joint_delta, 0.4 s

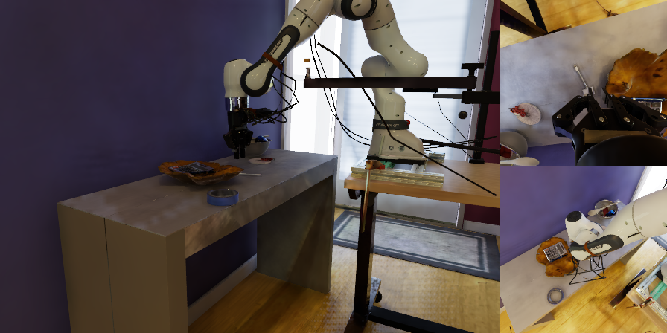R joints 67 36 -31 -114 28 140 36, 473 351 85, -4 -2 -100, 29 96 -3, 26. Camera -186 1512 336, 46 -86 -22, -88 -47 1

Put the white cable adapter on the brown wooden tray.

R438476568429477601241501
